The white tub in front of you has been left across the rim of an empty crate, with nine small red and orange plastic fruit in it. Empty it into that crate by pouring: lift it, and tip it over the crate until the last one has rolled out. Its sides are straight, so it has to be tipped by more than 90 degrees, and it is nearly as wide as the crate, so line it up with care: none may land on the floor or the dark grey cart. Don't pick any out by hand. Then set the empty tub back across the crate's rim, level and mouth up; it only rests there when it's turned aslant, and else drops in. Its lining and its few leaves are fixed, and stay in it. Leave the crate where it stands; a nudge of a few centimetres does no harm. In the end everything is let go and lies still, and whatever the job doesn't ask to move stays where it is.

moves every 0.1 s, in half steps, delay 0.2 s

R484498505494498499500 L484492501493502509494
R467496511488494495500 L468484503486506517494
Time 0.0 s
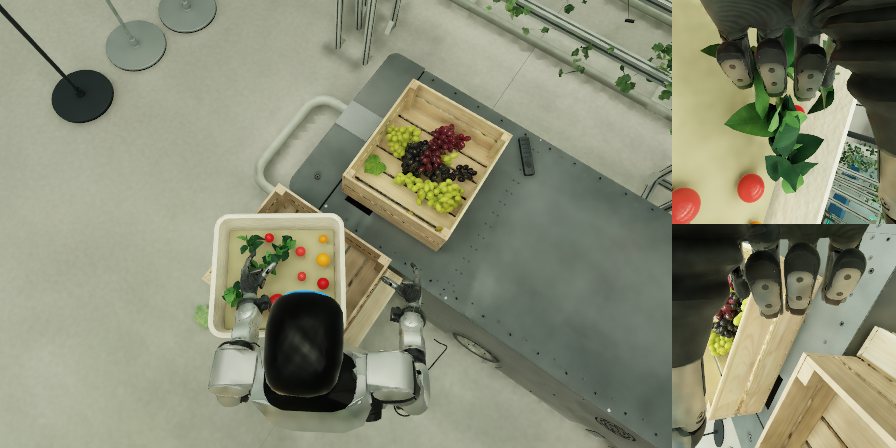C573 R543797305442519579576547545082e542745234 L453793313556492582442568546086e442750238

R447492517481490494500 L454476504478508526495
R440490520477488490500 L446474505474508528500
R436490520475488490493 L444478505473508531500
R435490518475488488493 L442480503473508531500
R435490516475488488495 L440484503471508531495
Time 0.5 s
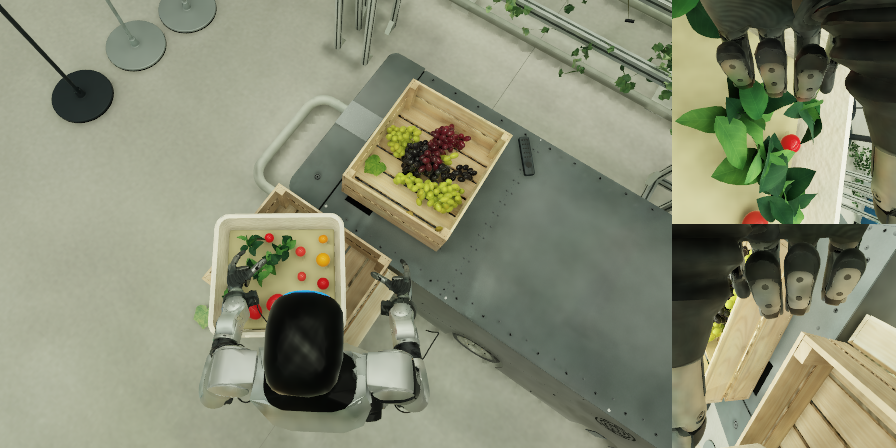C573 R533795308439532572576550542079e541746237 L443789314561516578432562540079e434747239

R437490516475488488500 L438484504471508533495
R439490516475488488500 L438490504471506533500
R439492514473488488500 L438494502471506531500
R443492509475488488495 L440500501472506529495
R452494506477490490495 L444504499476504526495
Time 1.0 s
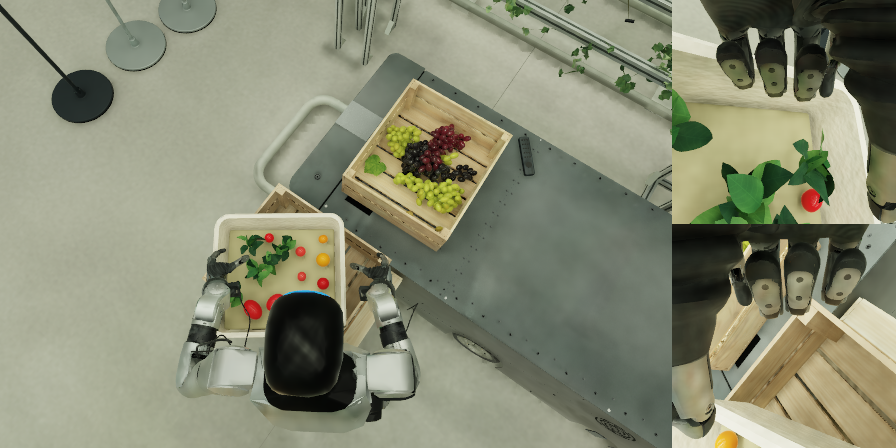C573 R519793313436548559576552539074e536748247 L431786315558547566421551533074e425742245

R464496503481492492500 L453508496480504522500
R478500502488494495500 L470506497487502513500
R480498502491496495500 L470504501489500513500
R480496504494496497500 L472504501491500513500
R478494506494496497500 L470504503491500513500
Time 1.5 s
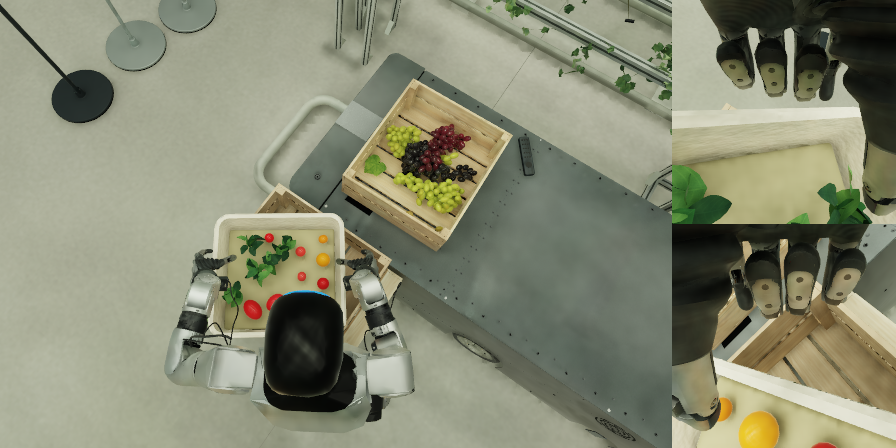C573 R512792314436559550577553537070e531748256 L424787315554563556416545530070e421738251

R483494508494496497500 L472504501493502511500
R481494508494496497500 L472502503493502511500
R483494508494496497500 L470500503493500513500
R482496506494496497500 L472500505493500513500
R488496505 L476500502495500511500
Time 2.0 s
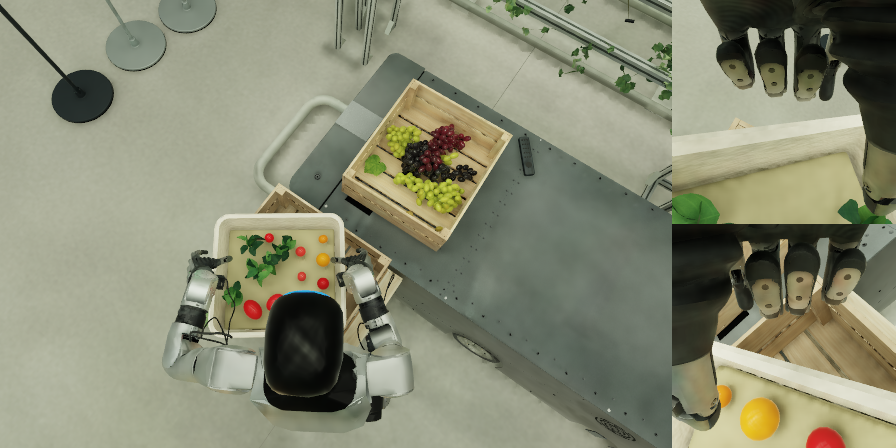C573 R508791315436562545577554536070e528747260 L420789315551570551414541529070e421737253

R494496505 L482498502499498506500
R496494504 L486494503
R497494506 L486492505
R497494506 L486492505
R495494509 L486492505
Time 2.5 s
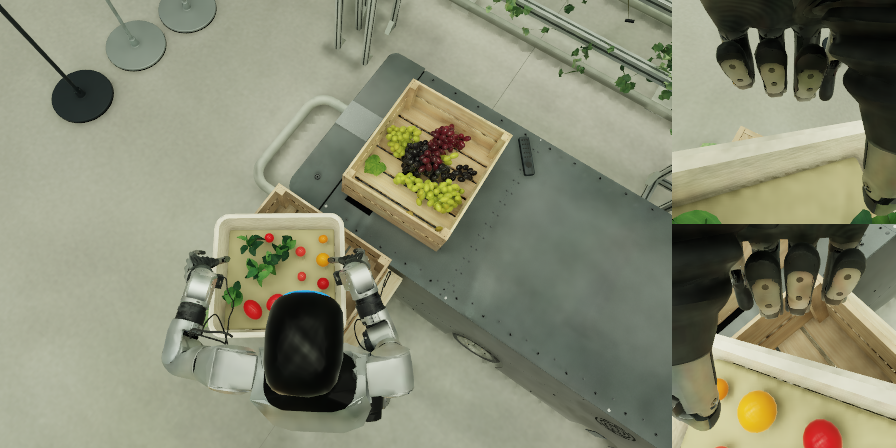C573 R507791315436564542577554535070e527747261 L419790315549572549413540528070e420736255

R497496506 L488492505
R498496502 L492494505
L496496502
hold
hold
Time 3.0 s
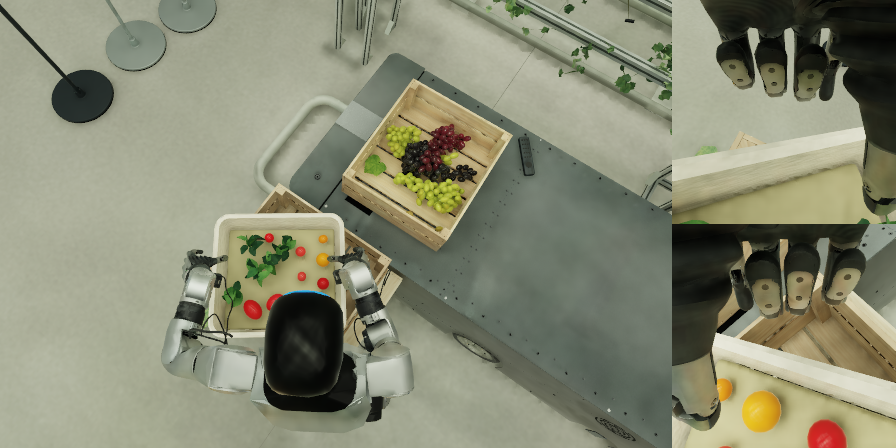C573 R506791316436564543577553536070e526747262 L418789316548572550412539528070e420736255

hold
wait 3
R499518492492500499500 L499516494490502501500
R498534482484500499500 L499534488482500502500
R500552476476500498500 L498552480470500503500
R500556476474502498500 L500562474466500501500
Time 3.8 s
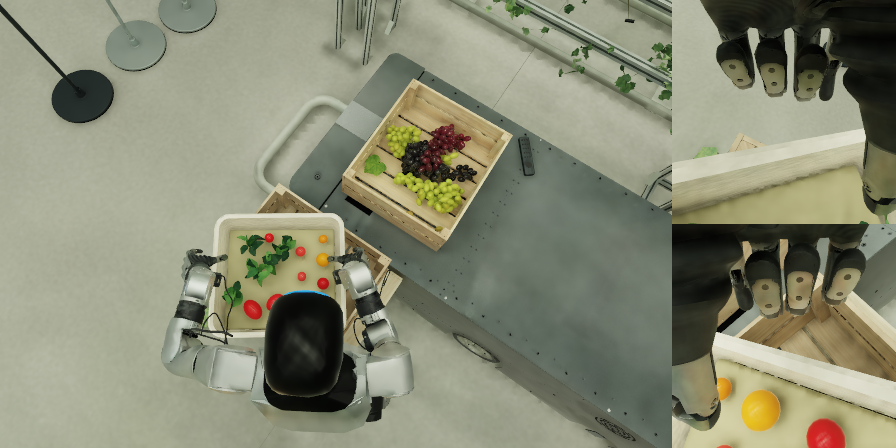C573 R506793315436565540577554534070e526746263 L417790316547574548412539527070e421736257

R498554482474502500495 L504564474464500499495
R499552484474500500495 L504562476466500499495
R499544490478500500500 L504552480470500501500
R497542490480500500500 L502546482472502503500
R495534490482502500500 L503538484478502502500
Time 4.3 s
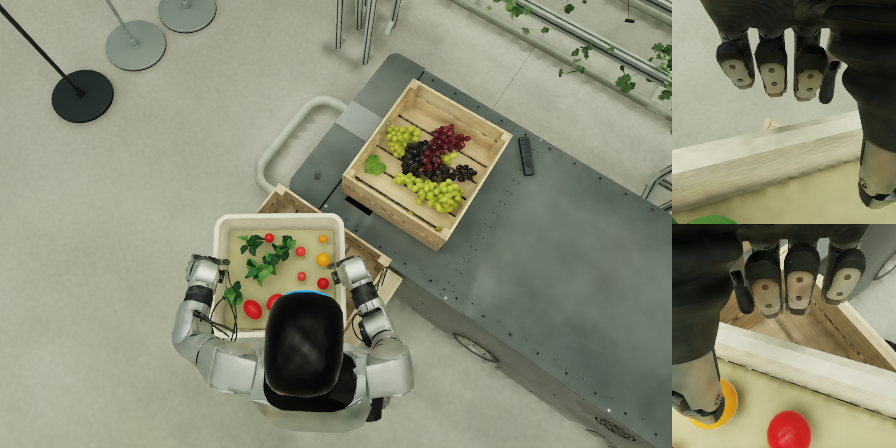C573 R506803312437572528577559524065e524744268 L418801314547583531412544517065e426737266

R499530492484502499500 L501534486480502502500
R501520492490502499460 L501524488486502501460
R503512494496502500460 L499512492492502503460
R502504498498500500461 L499506492496504502463
R500500500498500502477 L504504496498504500478
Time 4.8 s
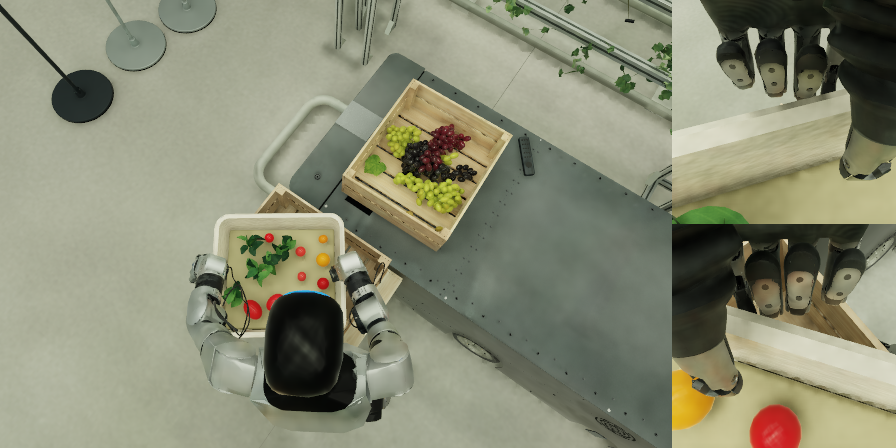C573 R505808310437575522578560518025e521740274 L418806312547586522412545511023e431737273

R500502500498500502478 L501504494498502502484
R500502500500500502478 L501504494498502502484
L501504494498502500484
R500488500 L502492496
R500478500 L502480496
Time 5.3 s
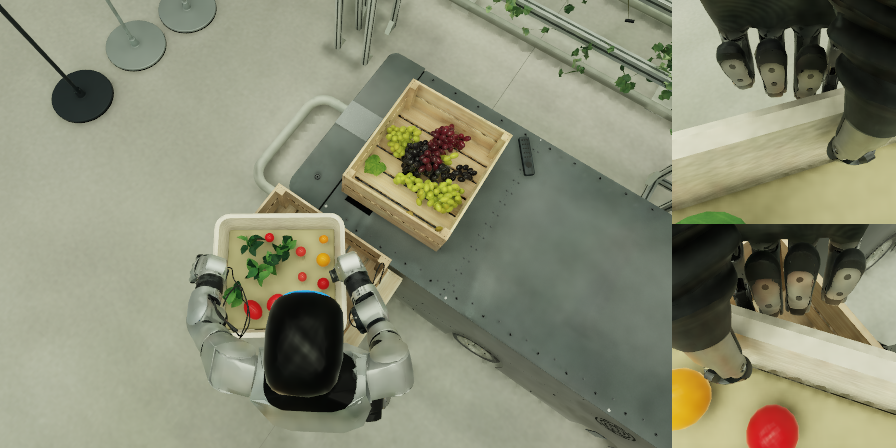C573 R505808310437575521578560518024e521741273 L418806312546586521411545513019e430737272

R498456502504500502490 L502460496504498500490
R499440510510500501490 L500442502510498499490
R499452512510502501490 L501452508508498499490
R499470514506502501490 L503472510506498499490
R499486512 L501490508
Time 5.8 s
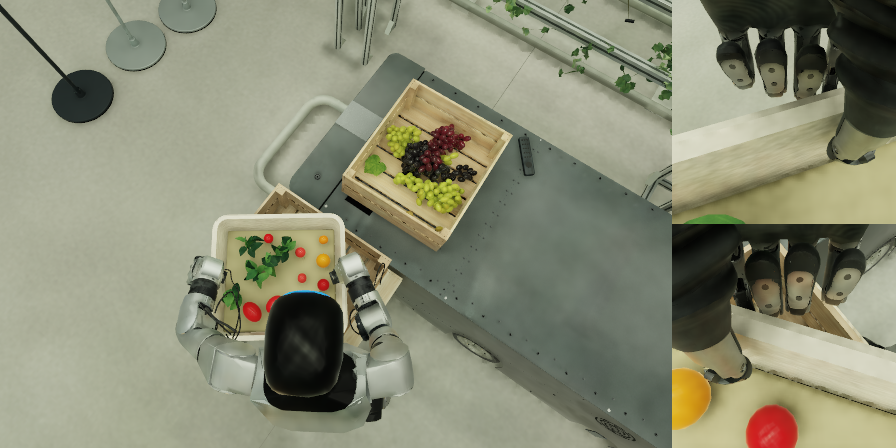C573 R505801309437574522578560520024e523743270 L418799311547586522412544514019e426736268

R497492508 L499492506
R497492508 L497494506
R497492508 L499494506
R497494506 L497494506
R496496504 L496496504
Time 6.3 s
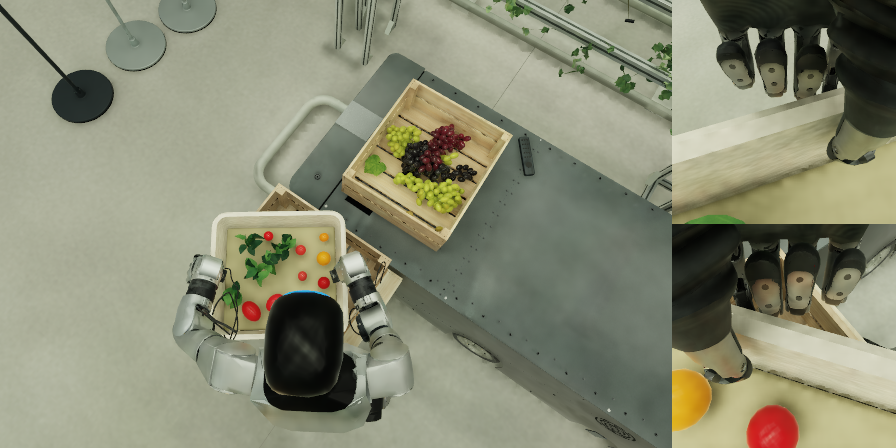C573 R505800310438575523578559520024e523743270 L419799311547585523412545514019e425736267

R498498502
hold
hold
R504480524512500503490 L504480522510500501490
R510462547522500502490 L510460543522500500490
R514444567536498503490 L516444563536500501490
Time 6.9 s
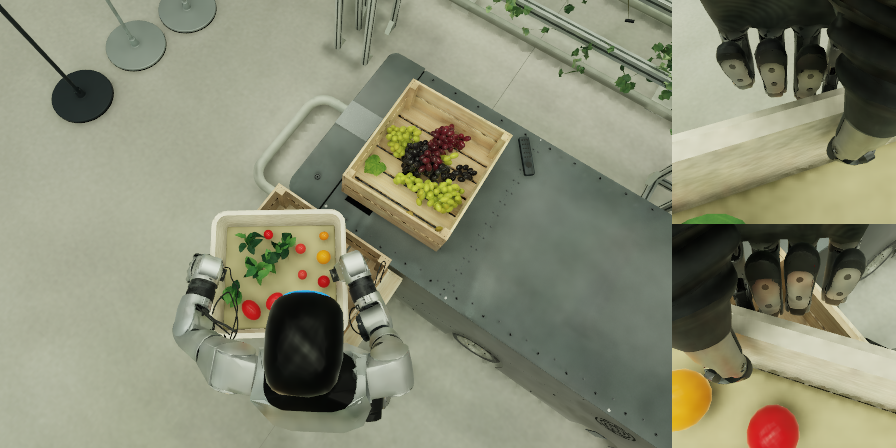C573 R505799311437574525578559521024e524743270 L419798313547585525412545515019e425735267

R515440573542498502490 L516438569542500500490
R515440571546500502490 L516440569546500502490
R514444565546500502490 L514444565546500502490
R513446559548500500490 L513448559546500500490
R513448557550500499490 L513450557548500500490
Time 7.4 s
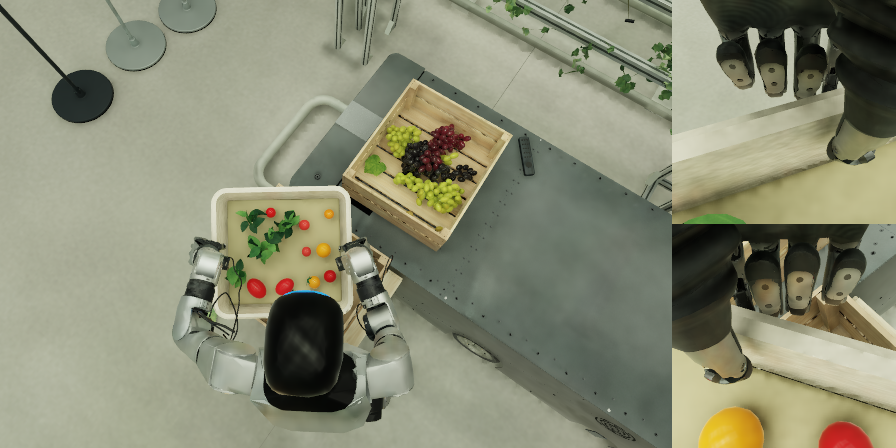C573 R509788325437563545578551537024e528743269 L423786326547574548412539527019e425736266

R513452553550500499490 L511454555550500499490
R511452551552500499490 L511456553550500501490
R510456545552500499490 L509458549550502501490
R508456541552500499490 L508460545550502501490
R507460537552500497490 L508468539550500499490
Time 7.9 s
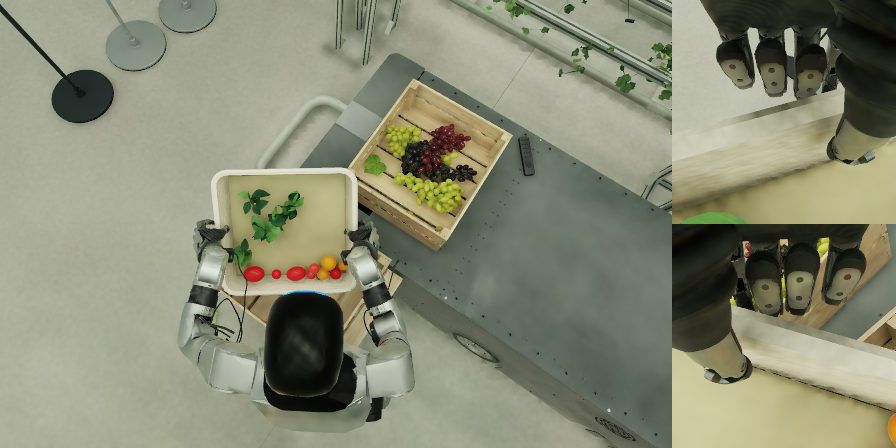C573 R512780335438545564578536551024e531745265 L426777337548553569413528539019e427740263

R507466533552500497490 L505472536550500499490
R506470522552500497490 L504476526550500499490
R503470512552500497490 L504474518550500499490
R502470504552498497490 L503474506550498499490
R502470498552498495490 L502474502552498501490
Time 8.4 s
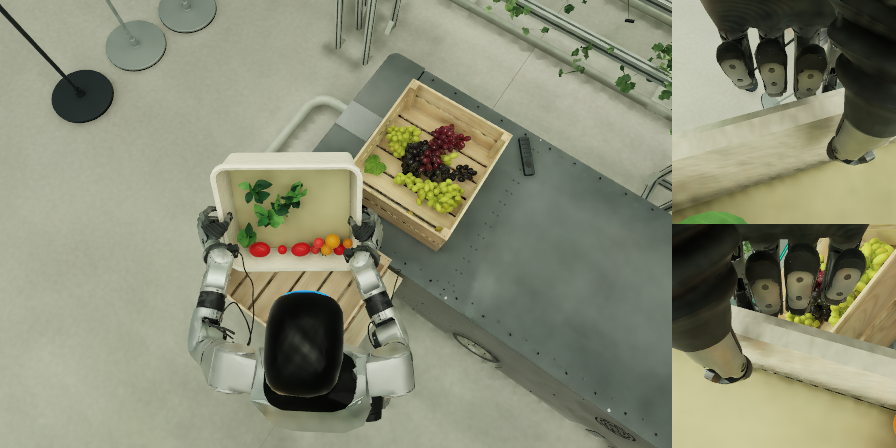C573 R515774341440520577580516558024e532746261 L428774343550525583414515548019e431743261

R503472490552498495490 L503472492552498501490
R502472482550498497490 L503468484550498501490
R501472468548496498490 L501464468548498502490
R502470454546498498490 L502462458544498502490
R501470448542496498490 L501460450542498502490
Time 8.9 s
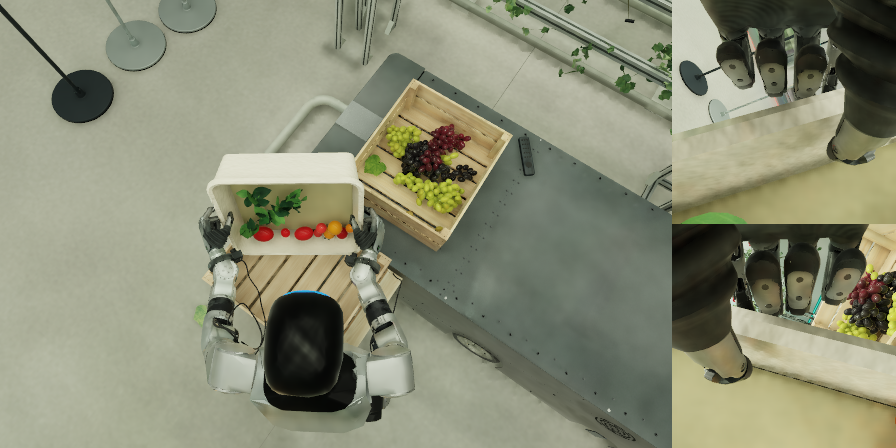C573 R515769339440493579580495560024e531747258 L429770341550495587413499550019e436746261

R501470446540498496490 L501458448540498502490
R501466448538496497490 L501456448538498501490
R501466446536498497490 L501456446536498501490
R503466445534498497490 L503456445534498499490
R503466447534498497490 L503456445534498499490
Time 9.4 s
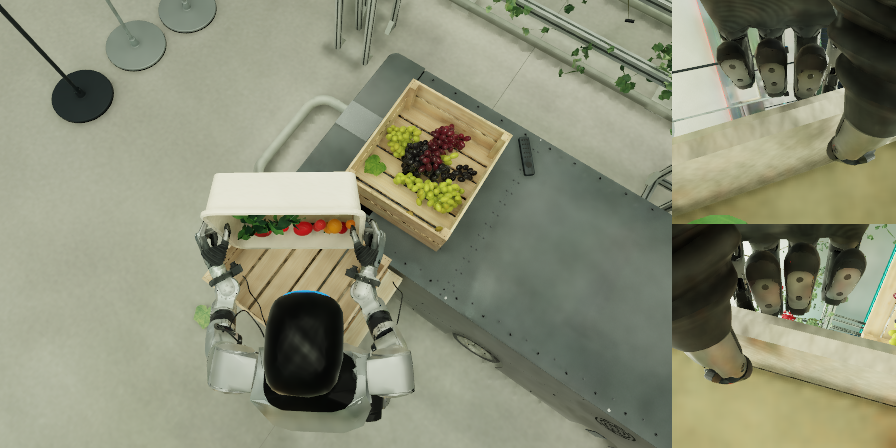C573 R515762329439471573579478558024e532748255 L429762330548473583413484546019e438748257

R505462449534498497490 L505454447534498497490
R506462451532498497490 L505456447534498497490
R504464453528498495490 L506460451532498497490
R502464460528496495490 L504460453530498497490
R501480472518498496490 L503474470520498496490
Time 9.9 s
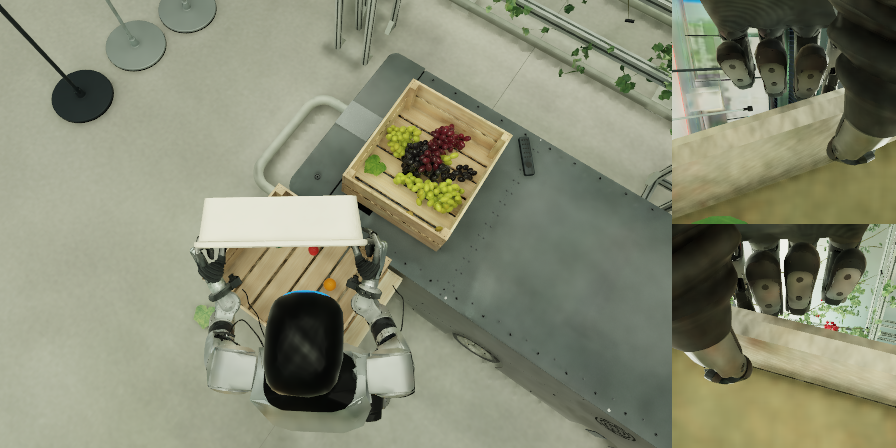C573 R515753320437455563578465552024e534748253 L429754319547455576412474539019e437749253

R503494484508500497490 L505486484512500497490
R505502491 L505494493
R505506491 L506498495
R505508491 L504498496
R505508491 L504498496
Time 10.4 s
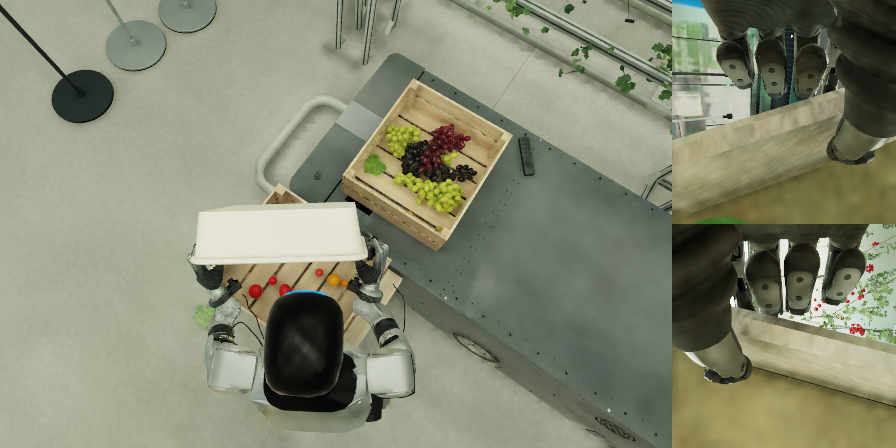C573 R515750318436450559577460550024e535748252 L429751315546448573411471536019e438749252

R504506496 L504498498
R502506498
R502506498
R502506498
R500504500
